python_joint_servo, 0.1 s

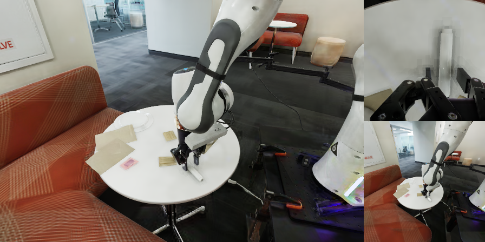R joints 7 29 -7 -138 25 160 20, 448 -15 22, -10 8 -99, 70 72 -1, 42. Camera 375 496 566, 17 -81 -57, -98 -21 1
arm.servo_j([0.123, 0.506, -0.129, -2.407, 0.431, 2.801, 0.345])
arm.gripper.move(0.042)

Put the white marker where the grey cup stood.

arm.servo_j([0.106, 0.514, -0.113, -2.403, 0.433, 2.813, 0.340])
